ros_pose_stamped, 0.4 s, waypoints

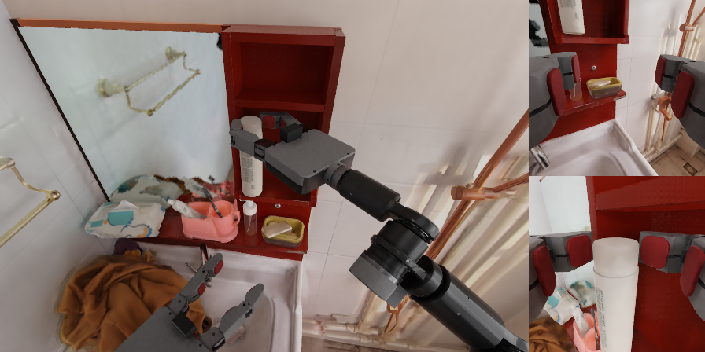R 639 31 447, 80 61 -1, 60 -80 -3, 26. L 387 53 179, 79 -61 0, -61 -79 -4, 106. Base. Camera 75 -1 730, 78 -1 -63, -1 -100 0
right_pose: {position: {x: 0.6393, y: 0.0312, z: 0.4473}, orientation: {x: -0.677, y: -0.216, z: -0.663, w: 0.236}}
right_gripper: {position: 0.0262}
left_pose: {position: {x: 0.3875, y: 0.0529, z: 0.1795}, orientation: {x: 0.664, y: -0.240, z: 0.675, w: 0.216}}
left_gripper: {position: 0.1060}
base: {forward: 0.0000, left: 0.0000, turn_left: 0.000}

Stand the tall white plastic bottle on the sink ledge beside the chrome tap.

right_pose: {position: {x: 0.6202, y: 0.0305, z: 0.4538}, orientation: {x: -0.674, y: -0.216, z: -0.665, w: 0.238}}
right_gripper: {position: 0.0021}
left_pose: {position: {x: 0.3875, y: 0.0530, z: 0.1795}, orientation: {x: 0.664, y: -0.240, z: 0.675, w: 0.215}}
base: {forward: -0.0002, left: 0.0003, turn_left: -0.001}
